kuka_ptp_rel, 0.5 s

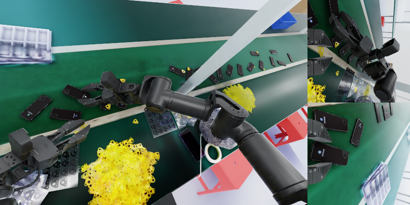R joints -67 -17 86 -63 -63 19 12, 614 119 37, 39 70 -60, 87 -49 0, 50. L joints -3 42 -5 -105 31 26 -54, 461 151 99, 38 -86 -34, -88 -45 16, 24. Camera 297 162 691, 26 -46 -85, -38 -86 34

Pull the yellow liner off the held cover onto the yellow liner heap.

R: PTP_REL {A1 1.23, A2 1.91, A3 0.58, A4 3.91, A5 1.16, A6 -2.08, A7 0.94}
R: GRIP(65.5)
L: PTP_REL {A1 6.09, A2 0.10, A3 2.94, A4 -7.11, A5 -1.67, A6 2.21, A7 2.37}
L: GRIP(16.6)
